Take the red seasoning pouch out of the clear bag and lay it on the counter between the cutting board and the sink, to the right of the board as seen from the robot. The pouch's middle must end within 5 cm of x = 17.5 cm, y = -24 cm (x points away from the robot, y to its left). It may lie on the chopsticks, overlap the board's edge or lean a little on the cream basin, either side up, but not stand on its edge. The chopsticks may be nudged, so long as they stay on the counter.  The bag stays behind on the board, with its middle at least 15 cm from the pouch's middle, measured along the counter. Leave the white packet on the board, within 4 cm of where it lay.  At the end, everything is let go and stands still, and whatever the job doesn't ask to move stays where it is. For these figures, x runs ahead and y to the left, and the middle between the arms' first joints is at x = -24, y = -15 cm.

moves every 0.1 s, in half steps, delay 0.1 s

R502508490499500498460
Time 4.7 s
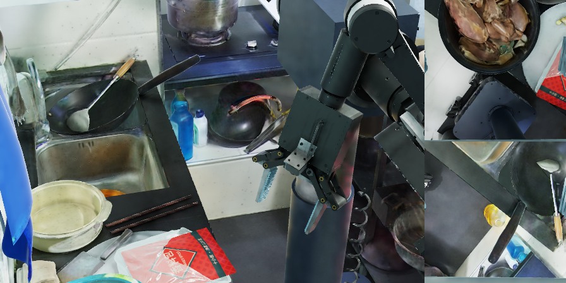C534 R469677699471596494422480559086 L529677459473596492422483561084

R505516479496502493460
R510534453491502487460
R515548434488502483479
R520560419484504480500
R521570406481506477500
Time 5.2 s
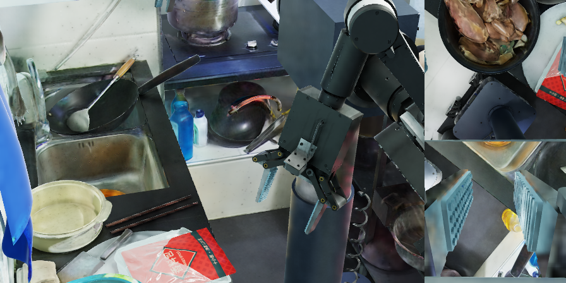C534 R472688682484597483422498563032 L529677459473596492422483561084

R524572403482506475500
R524570403482508473500
R526570405482508475500
R526570405482508475500
R526568403482510475500
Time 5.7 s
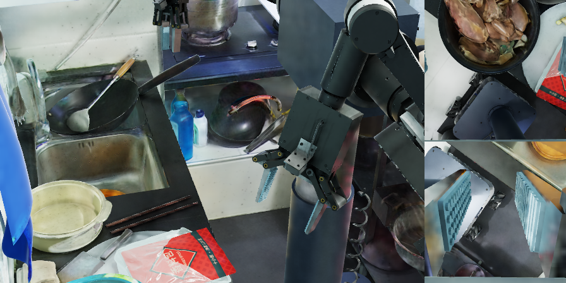C534 R477707655503594466430527566032 L529677459473596492422483561084

R529568402482512475500
R531568403482512475500
R530568404482512475500
R530568404481514477500
R532568405483514477500
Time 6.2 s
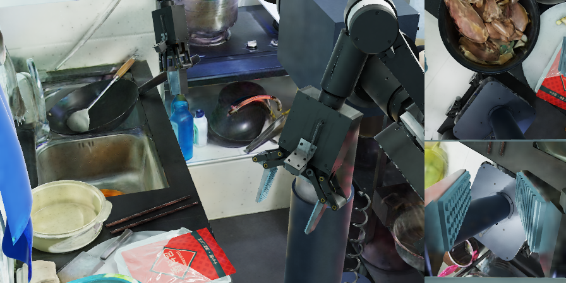C534 R484724628517584448447552567032 L529677459473596492422483561084

R534568405483514477500
R536568404481516479500
R536566404481518479500
R538566404481520479500
R541566403480524481500
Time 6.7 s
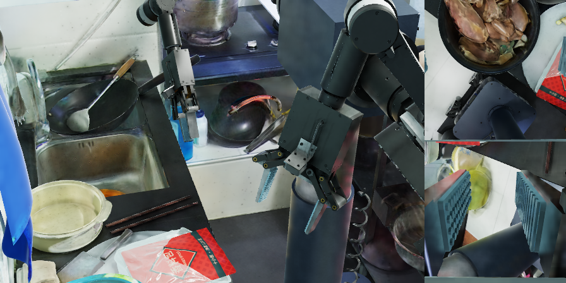C534 R492741601519568430469572562032 L529677459473596492422483561084

R543564403480524483500
R544562406479526484500
R546560408479530486500
R547552419478532488500
R545546427480534491500
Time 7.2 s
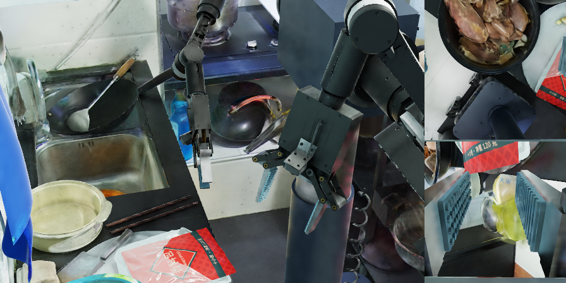C534 R502755576503550413493587550032 L529677459473596492422483561084

R541540436481536493500
R539532442483536496500
R533528451484534496500
R532524456486532497500
R525518467490524498500
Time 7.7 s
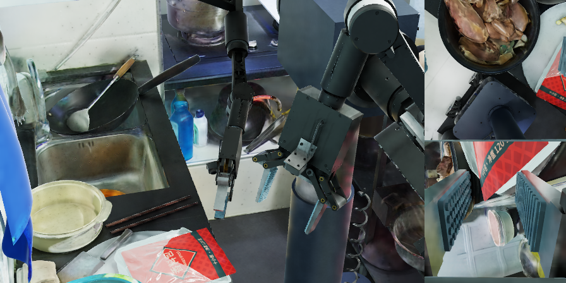C534 R508761563476537410508593536032 L529677459473596492422483561084

R521514474492518498500
R515512483496514499500
R513508489499508498500
R508504494
R504504499
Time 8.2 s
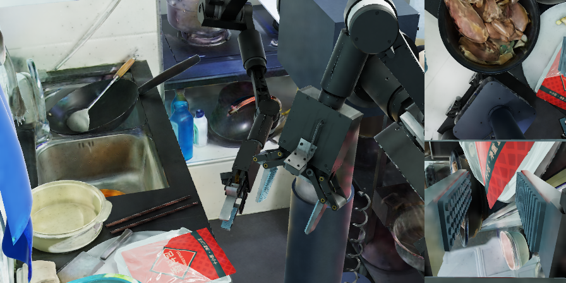C534 R510762559467534412511594532032 L529677459473596492422483561084

R504504501
R504504501
R504504499
R504506499
R502504500
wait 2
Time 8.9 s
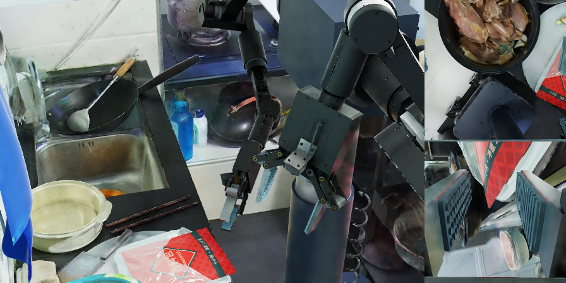C534 R510763559467534412512594532032 L529677459473596492422483561084

R493518478
R486534457
R484526455
R487516460
R486512464
R486512464
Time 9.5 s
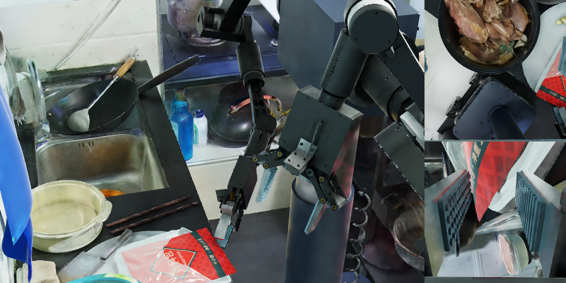C534 R506770549467534412512594532032 L529677459473596492422483561084

R490508473
R496504483
R498502491
hold
hold
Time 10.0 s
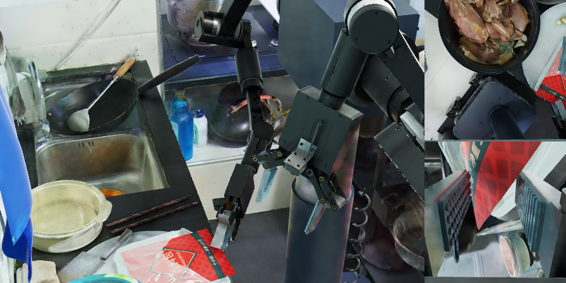C534 R505771544467534412512594532032 L529677459473596492422483561084

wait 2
R500500500498500500495
R500500500498500500495
R500502500500500502495
R500500500500500500490
R502498500500500500495
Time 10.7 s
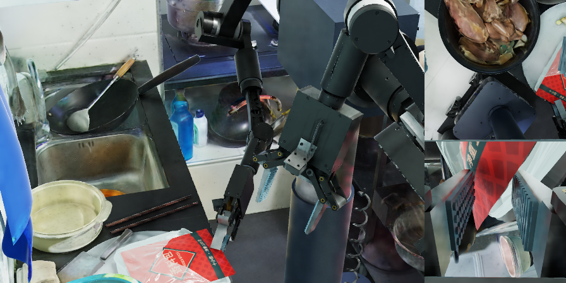C534 R505771545467534412512594531025 L529677459473596492422483561084

R500500502500500500490
R500500500500500500490
R500500500500500500490
R500500500500500500490
R500500500500500500491
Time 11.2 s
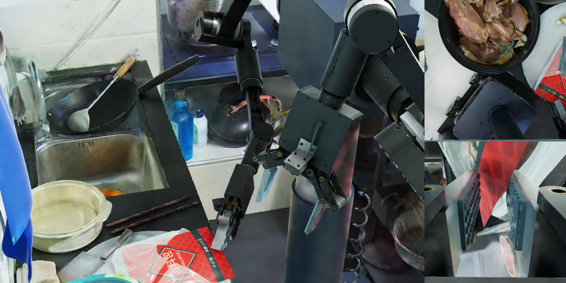C534 R505771544467533412511594531018 L529677459473596492422483561084

R500500500500500500491
R500502500500500500492
R500500500500500500492
R500500500500500500495
R500500500500500500505
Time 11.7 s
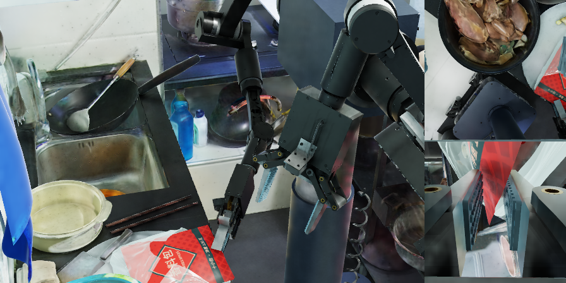C534 R505770544467533412511594531015 L529677459473596492422483561084

R501496502487500503500
R503492503475500508500
R505492503475498516500
R510490502475498516500
R532488510476498515500
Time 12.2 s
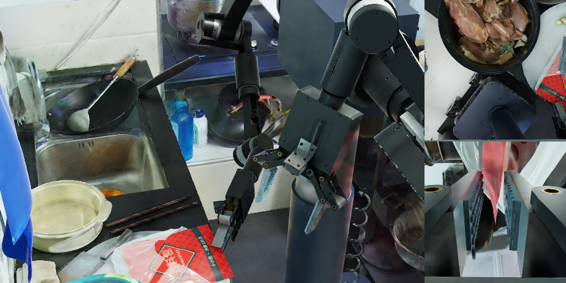C534 R507769546465511407505599510014 L529677459473596492422483561084

R553486519476500513500
R567492529486498507500
R576494535495496503500
R571494547500492502500
R567496554500488502500
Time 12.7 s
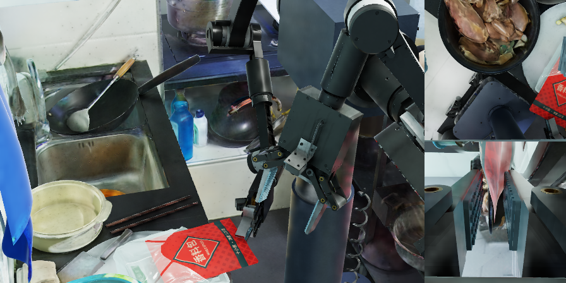C534 R523768554468501405502600501015 L529677459473596492422483561084

R561496561500484502500
R560492565501480502500
R540492547501484502500
R522494528501490502500
R511496513
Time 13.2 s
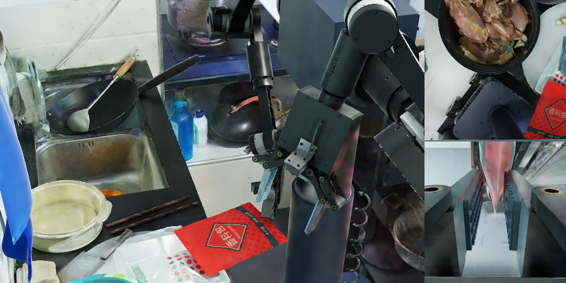C534 R536766567482501402501600501015 L529677459473596492422483561084

R503500503
hold
hold
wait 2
R492490515500502500500
R484484529500506500500
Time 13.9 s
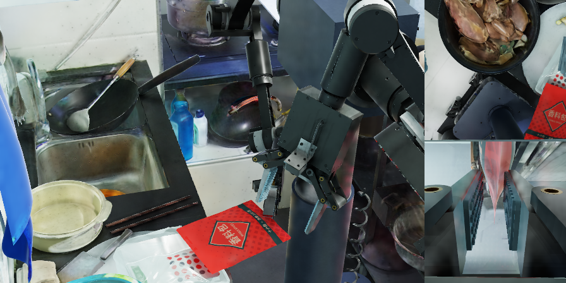C534 R535765568482501402500600501014 L529677459473596492422483561084

R474476547500510500500
R464468561500510500500
R438480567502516500500
R416494565502520500500
R408500564500522500500
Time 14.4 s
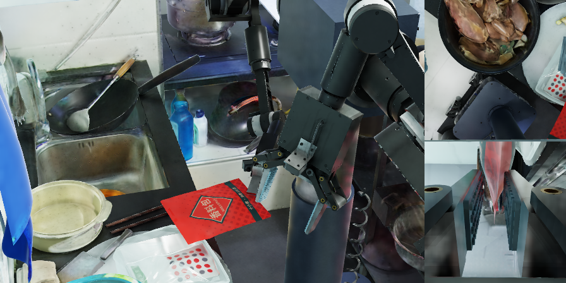C534 R522759584469501405500600501014 L529677459473596492422483561084

R404500563500524500500
R408508555500524500500
R411516550502524500500
R421532534505526497500
R433546520505526495500
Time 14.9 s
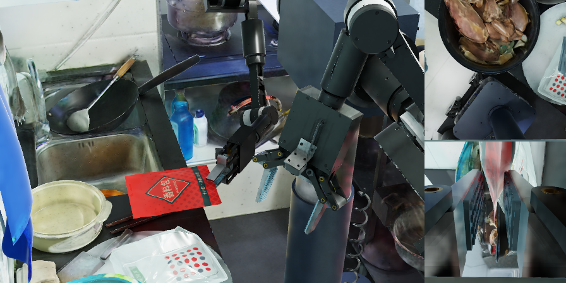C534 R496764598446504416502600503014 L529677459473596492422483561084

R459542508506516493500
R481534501508508492500
R491526502510504494500
R496518499507500496500
R498510500
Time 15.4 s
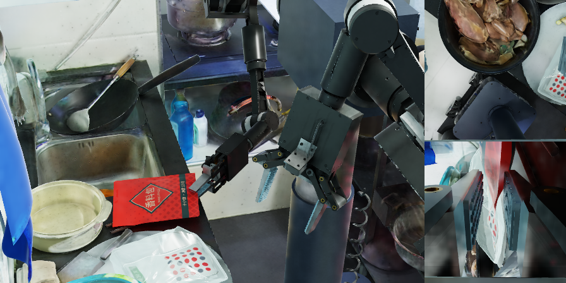C534 R491771599441512420507599509014 L529677459473596492422483561084

hold
hold
hold
R499500498508506492522
R499500498518510486522
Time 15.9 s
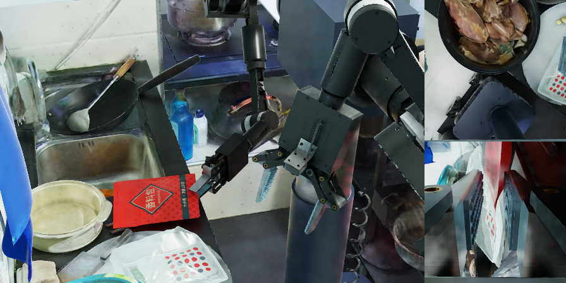C534 R490771598439518423510598514025 L529677459473596492422483561084

R497498495522520479517
R495498495525530475500
R501500494521532472500
R505502497517530471500
R523500500509520480500
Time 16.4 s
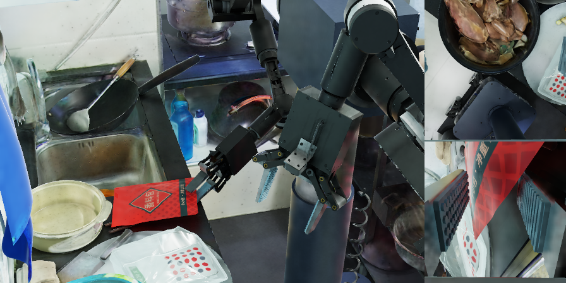C534 R491771597430546445536589529035 L529677459473596492422483561084

R541498500502512490500
R559500504
R572500508
R566500508497500503500
R554496507494500507500
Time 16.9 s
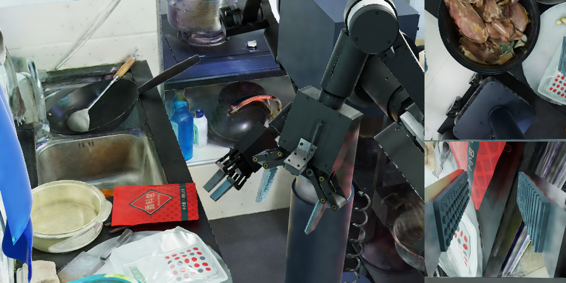C534 R505771599429547448539588527035 L529677459473596492422483561084

R528498505
R508500500
hold
hold
hold
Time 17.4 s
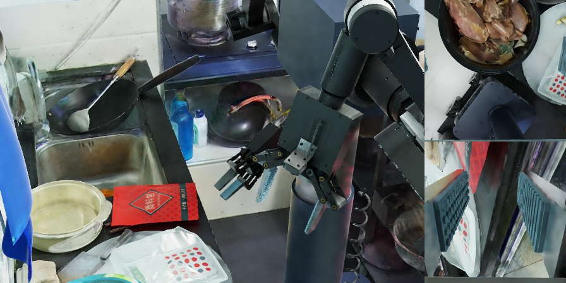C534 R508771599428545447537589526035 L529677459473596492422483561084

hold
hold
hold
hold
hold
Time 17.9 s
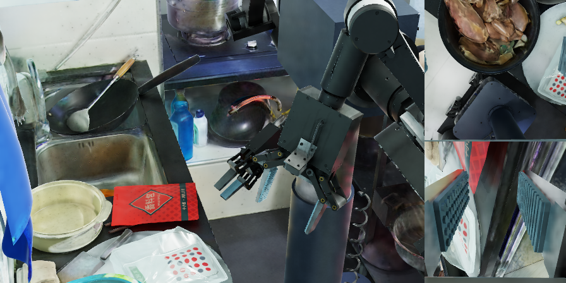C534 R508771599428545447537589526035 L529677459473596492422483561084

hold
hold
hold
hold
hold
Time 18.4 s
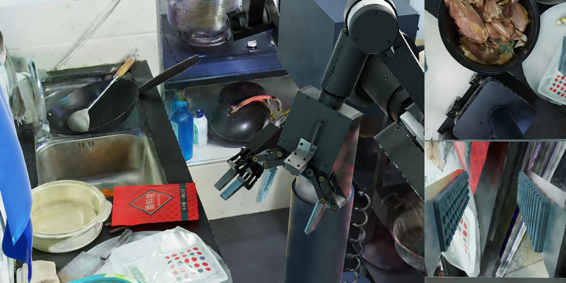C534 R508771599428545447537589526035 L529677459473596492422483561084

done
